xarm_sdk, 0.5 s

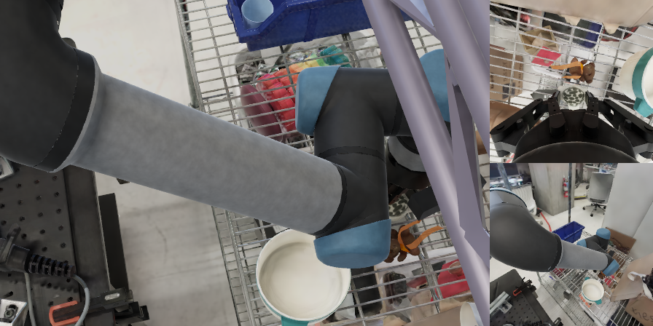R 751 -49 26, -2 -10 -99, -96 -27 5, 49. Camera 483 -336 912, 7 40 -91, 98 -18 0
arm.set_servo_cartesian([750.6, -49.4, 25.5, 177.1, -5.2, -73.9])
arm.set_gripper_position(489)

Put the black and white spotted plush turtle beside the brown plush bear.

arm.set_servo_cartesian([751.6, -49.3, 19.0, 177.1, -5.2, -73.8])
arm.set_gripper_position(91)
